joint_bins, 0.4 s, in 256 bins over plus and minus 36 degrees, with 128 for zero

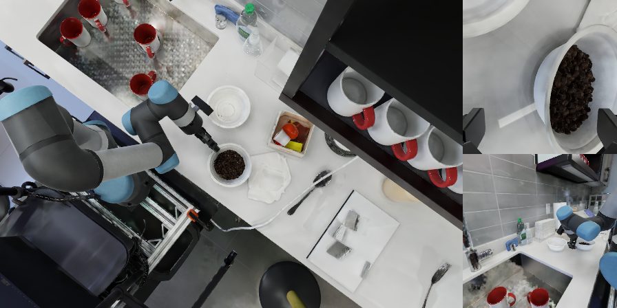R joints -202 -89 153 -169 -128 -21, 294 -140 76, -5 -64 -76, -10 -76 64, 85. Camera 201 -302 1433, 8 6 -99, 62 -78 0

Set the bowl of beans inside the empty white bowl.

128 130 131 123 125 125 255
